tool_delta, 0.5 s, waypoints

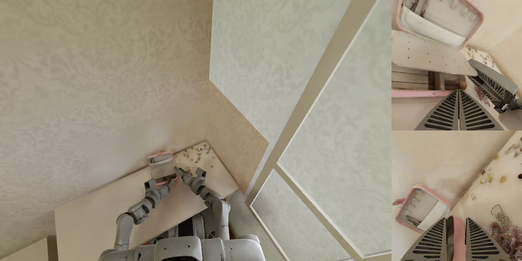R -128 1173 623, -62 33 71, 58 80 15, 38. L -165 1177 541, 38 56 74, 81 -58 3, 0. Camera 1214, -1 78 63, 100 1 0

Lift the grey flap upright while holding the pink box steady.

R501493498501508512501 L496495500501499501500
